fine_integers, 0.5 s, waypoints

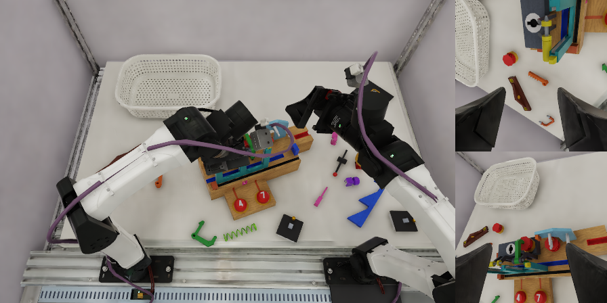R 314 -128 315, 86 44 -27, 29 -84 -47, 91. L 232 91 255, 48 -16 -86, -86 -26 -44, 63. Camera -182 46 958, 50 1 -86, 1 -100 -1
31384,-12815,31537,-21271,330,-14247,9060,23162,9110,25491,-22416,17849,-7329,6319

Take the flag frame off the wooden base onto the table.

31385,-12815,31541,-21269,330,-14249,9060,21419,2861,19774,-13283,23550,-2831,5002
